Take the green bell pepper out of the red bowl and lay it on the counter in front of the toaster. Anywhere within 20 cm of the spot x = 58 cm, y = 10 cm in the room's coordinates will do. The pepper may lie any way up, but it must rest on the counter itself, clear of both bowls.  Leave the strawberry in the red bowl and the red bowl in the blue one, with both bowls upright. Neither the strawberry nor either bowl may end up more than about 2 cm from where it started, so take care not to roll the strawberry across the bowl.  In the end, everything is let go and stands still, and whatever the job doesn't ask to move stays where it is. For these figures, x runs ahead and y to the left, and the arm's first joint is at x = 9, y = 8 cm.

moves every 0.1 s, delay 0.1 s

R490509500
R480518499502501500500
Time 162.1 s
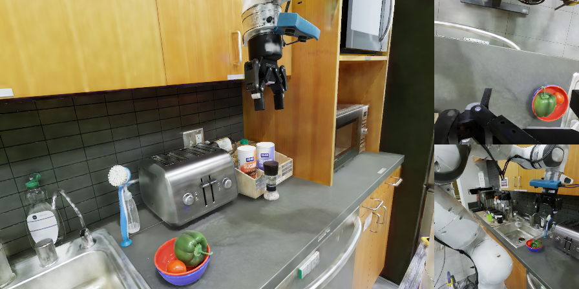C515 R530522387504598482435489425086e610456313

R464532498503502500500
R453542496504503499500
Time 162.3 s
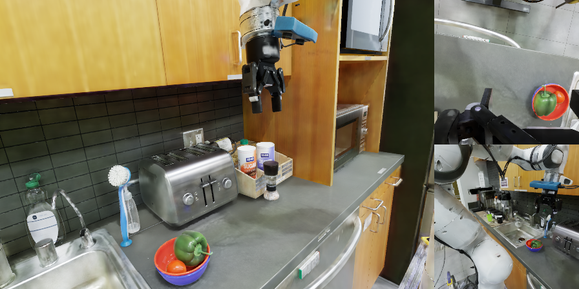C515 R526525387504599484436490424086e608456314

R444549494505504499500
R440553494506505499500
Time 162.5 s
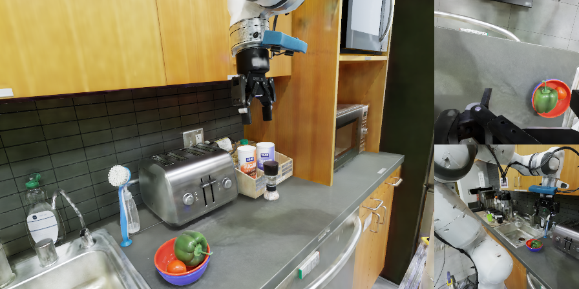C515 R519532386504599487435493424086e605455316

R439554495506506499500
R439554496507506499500
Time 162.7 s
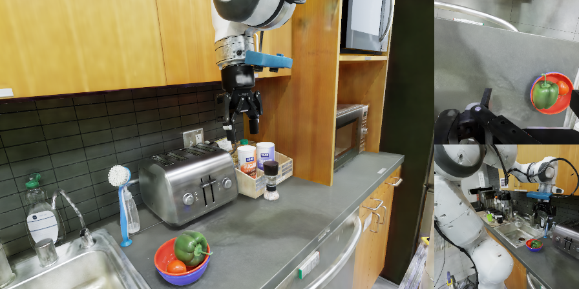C515 R509541385504599491434496425086e600454319

R441554497507506499500
R442554499508506498500
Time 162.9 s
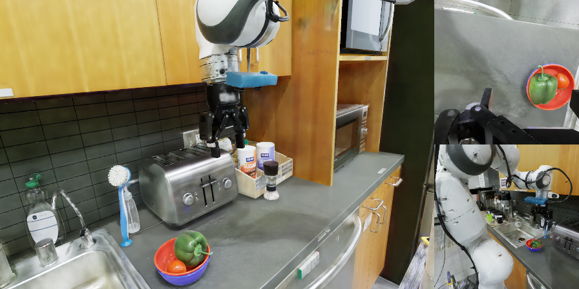C515 R500549384504600494432498427086e594454323

R444556501508505498500
R445557502508505498500
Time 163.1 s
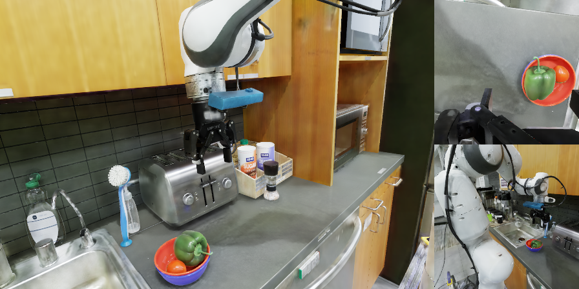C515 R492558383504600498430501429086e588454327

R446559503507505498500
R448561504507505498500
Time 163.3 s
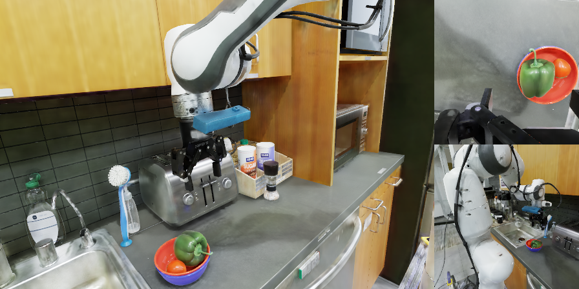C515 R485567382505600501429504430086e581455332

R456560505505504498500
R464557505503503499500
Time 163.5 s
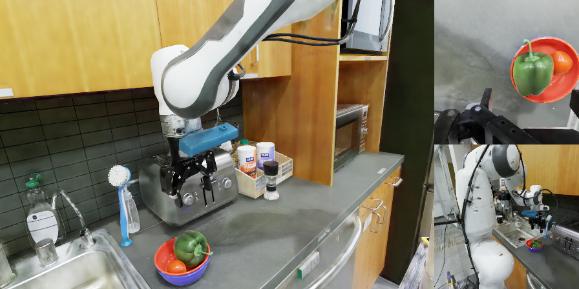C515 R480574382505600504428507431086e575456336

R475547506
R484536507
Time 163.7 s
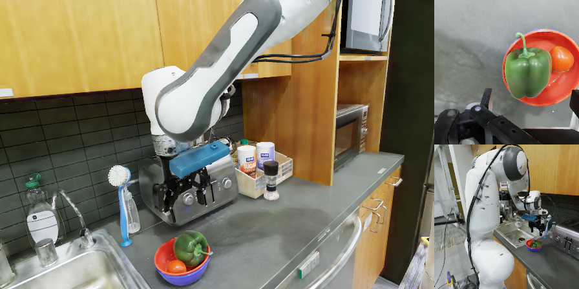C515 R475585382506600504427507432086e568459341

R490520506
R494507506
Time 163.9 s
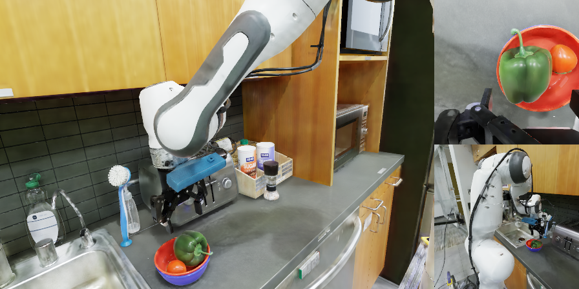C515 R473590382506600504427507432086e564461344

R496499506
R497496506
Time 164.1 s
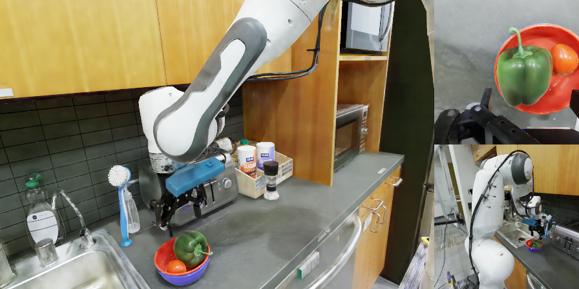C515 R473591382506600504427507432086e563462344

R497497505
R498498505
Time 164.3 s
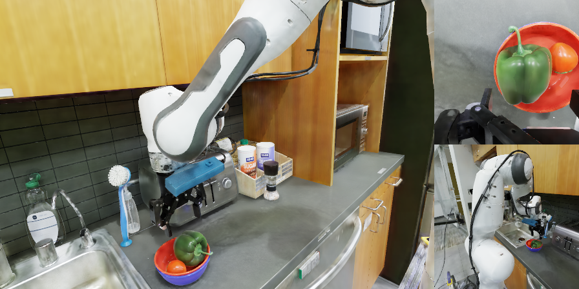C515 R472590383506600504427507432086e563462344

R499498504
R500499502
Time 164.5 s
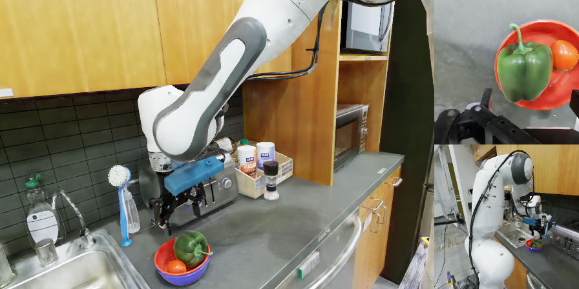C515 R472590383506600505427508433086e563462344

hold
hold
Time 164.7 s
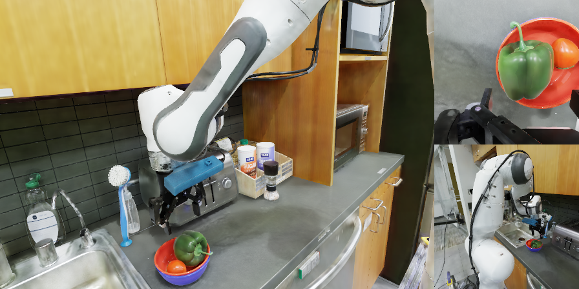C515 R472590384506600506426508433086e563462344

hold
hold
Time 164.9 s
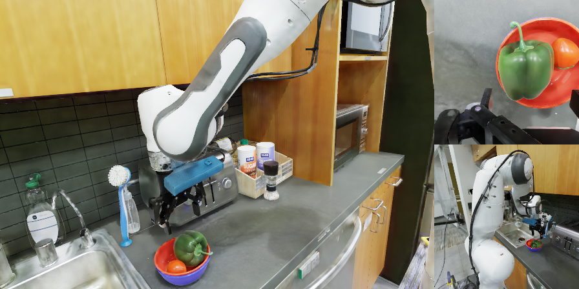C515 R472590384506600506426508433086e563462344

hold
hold
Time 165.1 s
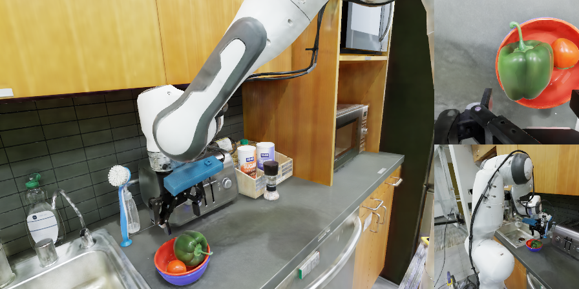C515 R472590384506600506426508433086e563462344

R500509501500499499500
R500518501500498499500
R500526502
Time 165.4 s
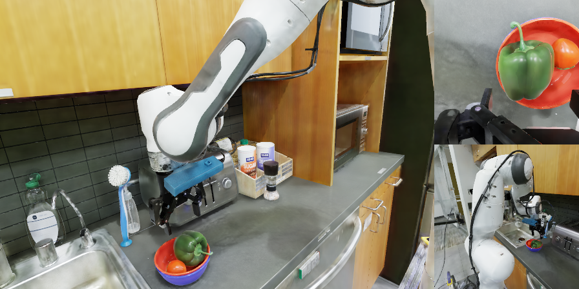C515 R473591384507600506427509432086e563462345

R499529502500498501500
R498524502
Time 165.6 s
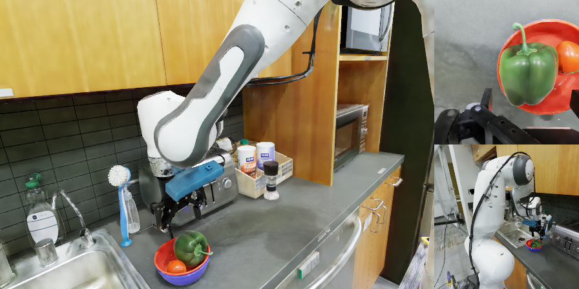C515 R473595384507600506428510432086e561463346

R499520501
R500516500
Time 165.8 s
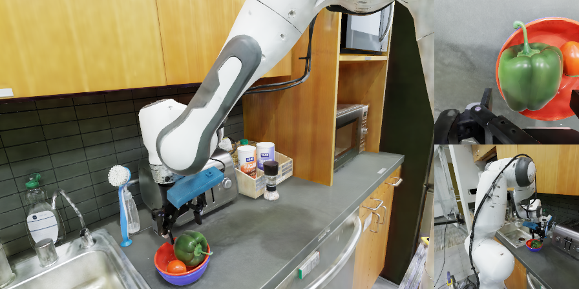C515 R473599384507600506428509431086e559464348

R500513500
R500512499
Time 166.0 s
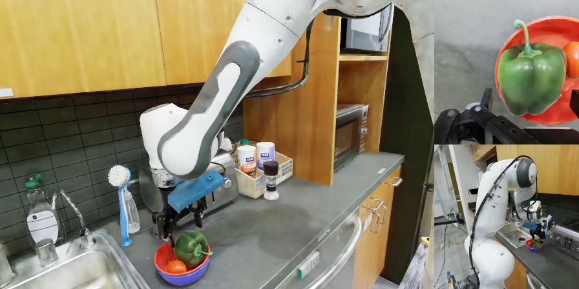C515 R473600385507600506428509431086e558465348

R500510499
R501509499
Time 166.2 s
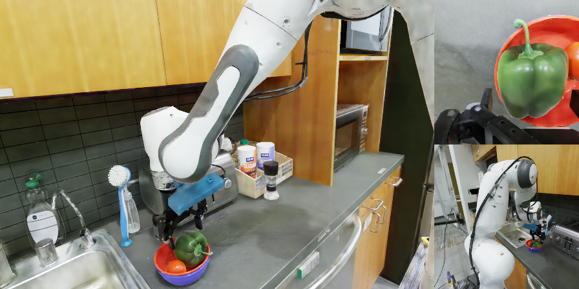C515 R473602385507600506428509431086e557466349

R501510499
R501510499
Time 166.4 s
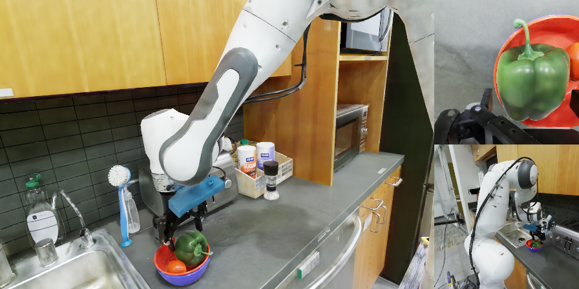C515 R473603385507600506428509431086e557466349

R501508499
R501506499
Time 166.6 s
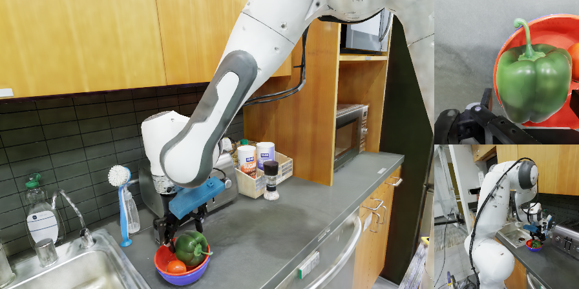C515 R473604385507600506428509431086e556467350

R501503499
R501502499
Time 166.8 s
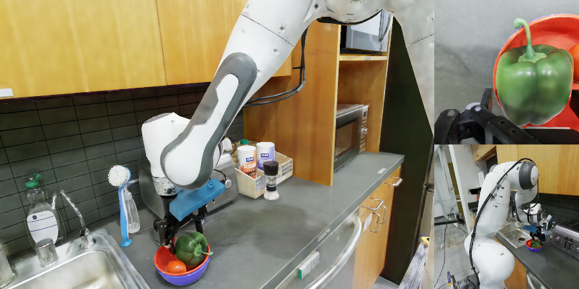C515 R473605385507600506428509431086e556467350

hold
hold
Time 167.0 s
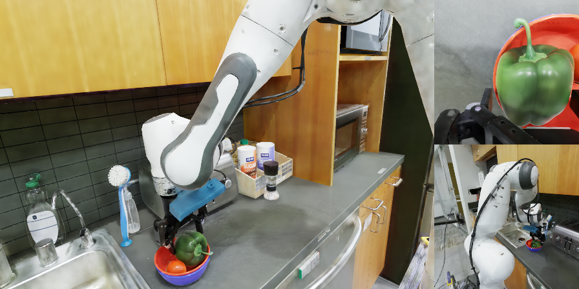C515 R473605385507600506428509431086e556467350

R501501498
R502500498
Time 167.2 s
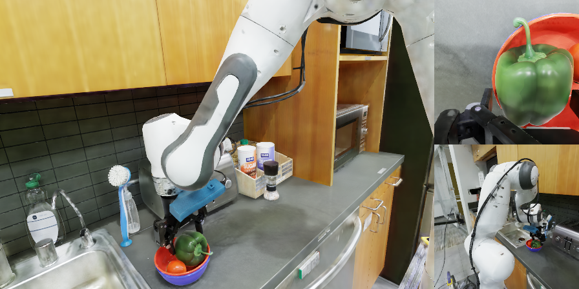C515 R472605385506600506428509431086e556467350

hold
R501498500
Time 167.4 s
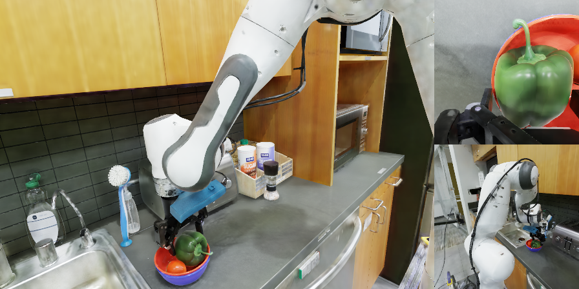C515 R473606385506600506428508431086e556467350

R501498500
R501498500
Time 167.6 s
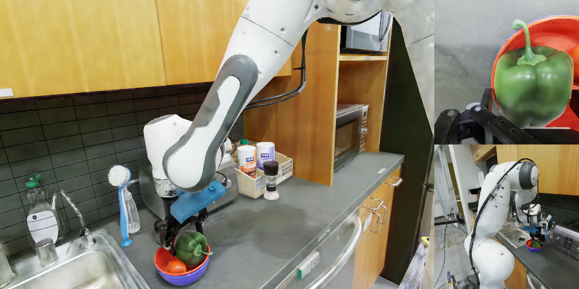C515 R473606385506600506428508431086e556467350

R501498500
R501498500
R501498500500500499460
R501498500500500499460
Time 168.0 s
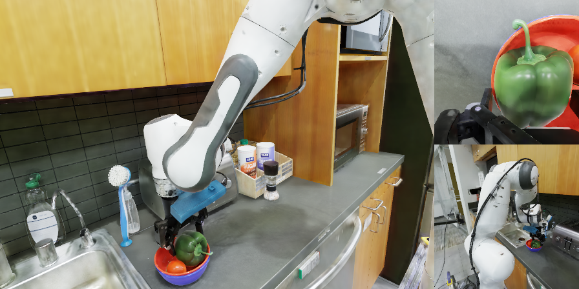C515 R473605385506600506428508431083e556467350

R501499500500500499460
R502500500500500499460
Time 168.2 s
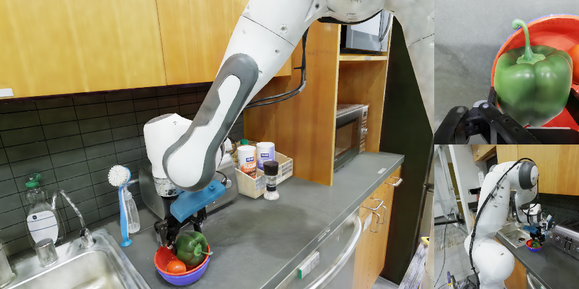C515 R472605385506600506428508431074e556467350

R502500500499500499460
R501500500499500499460
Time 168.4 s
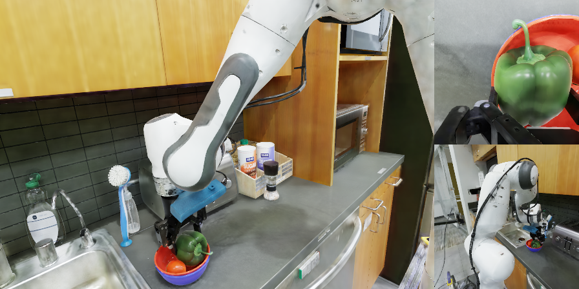C515 R473605385506600506428508431074e556466350

R501500500499500499460
hold
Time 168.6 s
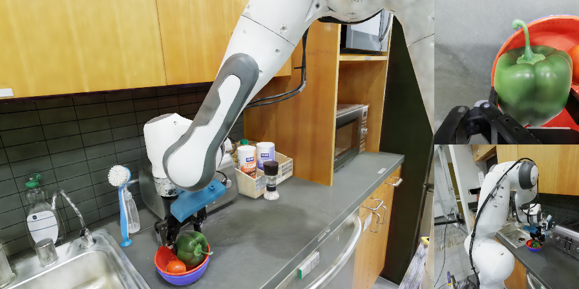C515 R473605385506600506428509431074e556466350

hold
hold
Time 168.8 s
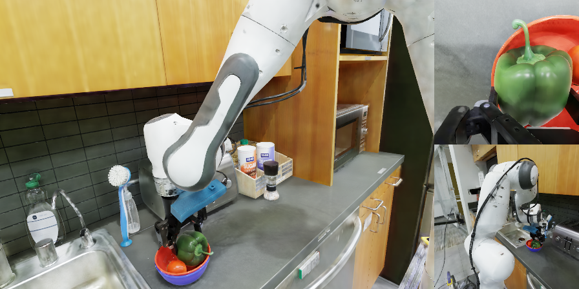C515 R473605385506600506428509431074e556466350

hold
R498492499
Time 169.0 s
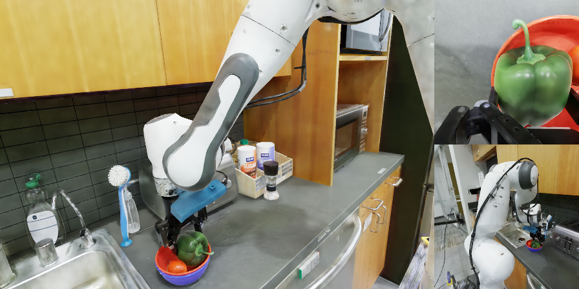C515 R473605385507600506428509431074e556466350

R496483498
R495469497
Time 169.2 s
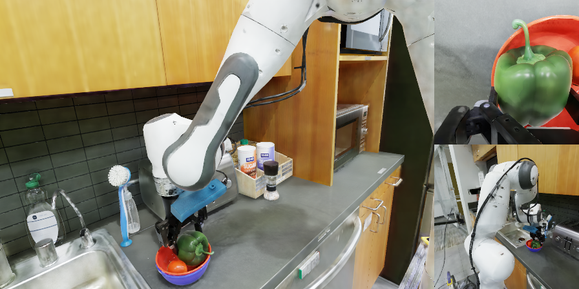C515 R473604385507600506428510431074e557466349

R493457495
R494453493
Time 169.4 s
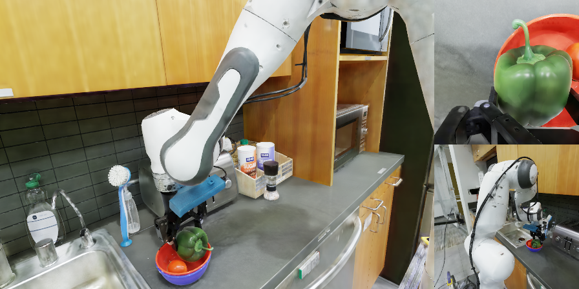C515 R473599385508599506427510432074e559465348

R495454493
R497469494
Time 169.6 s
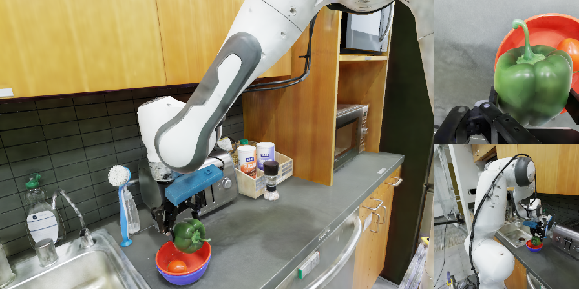C515 R472592385508599507427510432074e561463345

R498483495
R498495496
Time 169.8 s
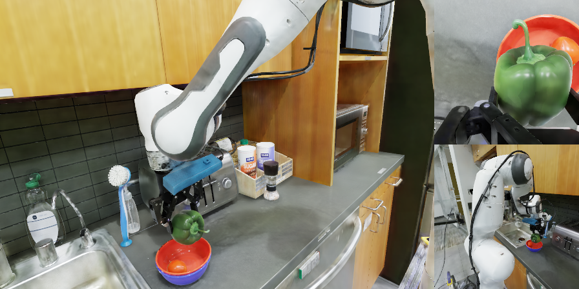C515 R472588384507599507427510432074e563461344

R497501496498498501490
R497502496498498501490
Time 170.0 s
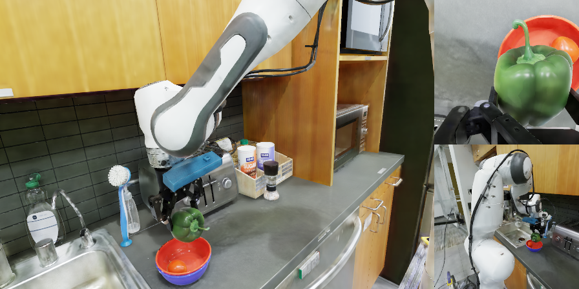C515 R472587384507599507427510432074e564461344

R497502496498498501490
R497502496
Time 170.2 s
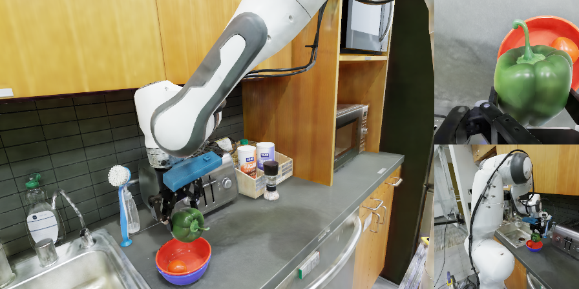C515 R472587384507600507428510432074e564461344

R498502498
R498502499
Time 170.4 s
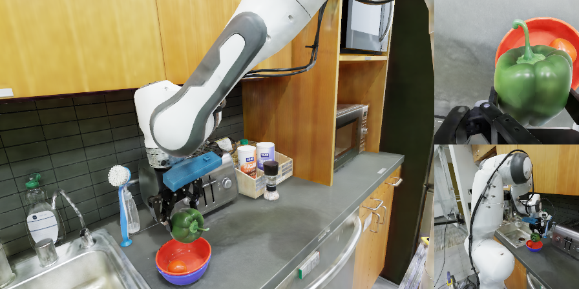C515 R472587383507600506428509431074e564461343

R499502500
R499502501
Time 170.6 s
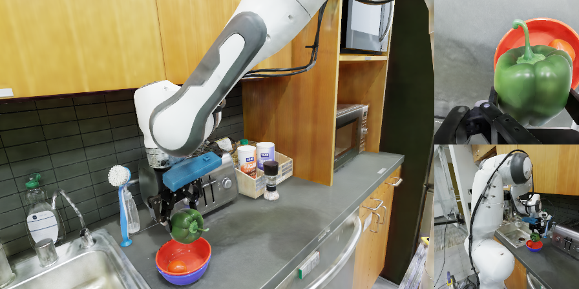C515 R472587383507600506428509431074e564461344

R499502501
R499501501
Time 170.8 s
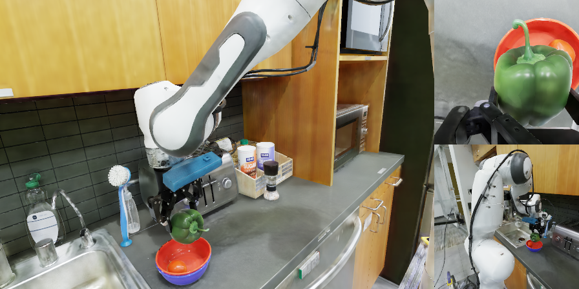C515 R472588383507600506428509431074e564461344

hold
R498500501
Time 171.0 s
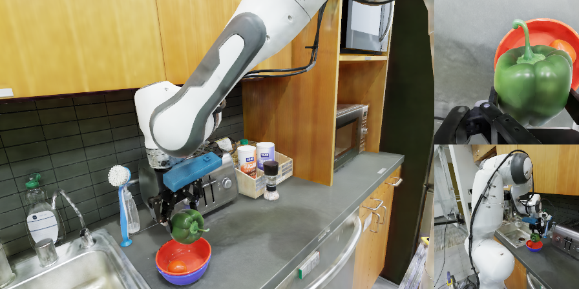C515 R472588383507600506428509431074e564461344

R498500500
hold
hold
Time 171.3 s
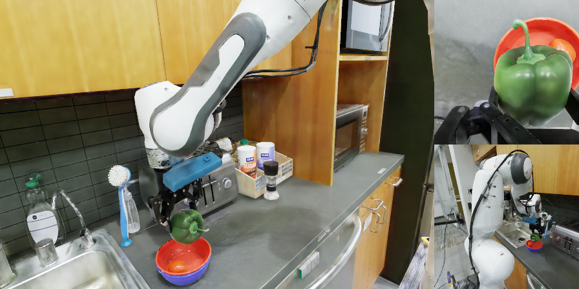C515 R472588383507600506428509431074e564461344

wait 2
R509500508
R519500516
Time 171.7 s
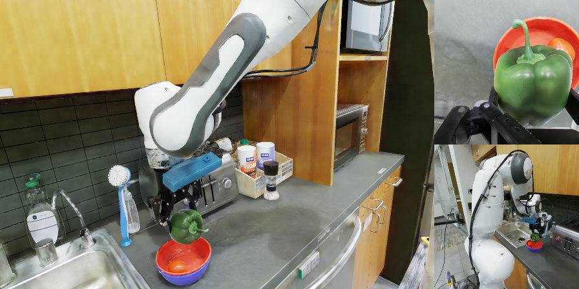C515 R472588383506600506428509431074e564461344

R532500527
R543499535
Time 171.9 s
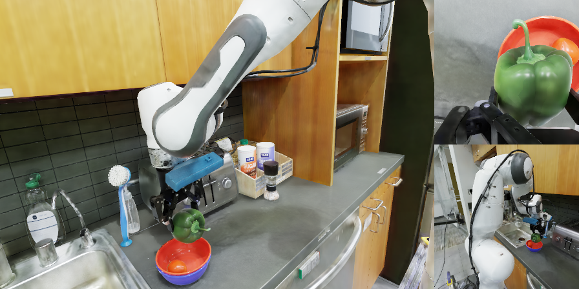C515 R474589387507600505428508431074e564461345

R554498541
R560498543
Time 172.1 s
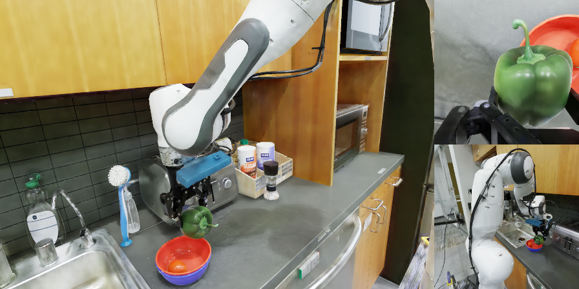C515 R481590394507600505428508431074e567461345

R562502543
R562506542
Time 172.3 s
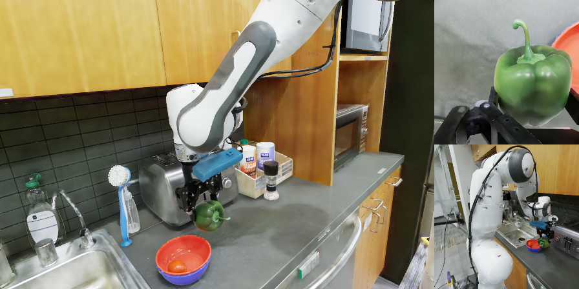C515 R487591400507600505428508431074e569460346

R556515537
R551522534
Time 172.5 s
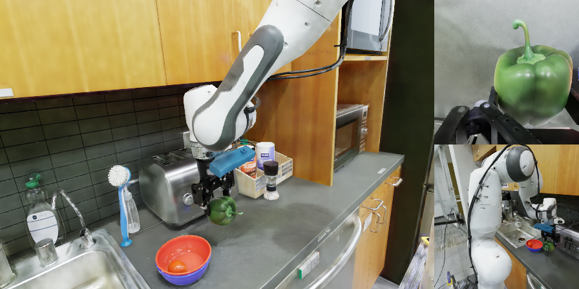C515 R498593409507600505428508431074e571460347

R539529524
R528535518
